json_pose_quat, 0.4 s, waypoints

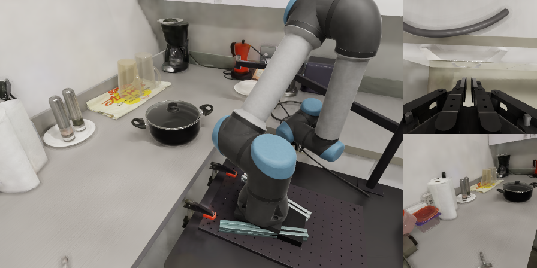R 473 -71 -33, 35 -1 -94, 1 -100 1, 9. Camera -521 -38 675, 74 35 -58, 43 -91 0
{"arm": {"position": [0.473, -0.071, -0.033], "rotation": [0.004, 0.984, 0.007, 0.179], "gripper": 0.009}}

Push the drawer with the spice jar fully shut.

{"arm": {"position": [0.482, -0.073, -0.066], "rotation": [0.000, 0.981, 0.000, 0.195], "gripper": 0.000}}
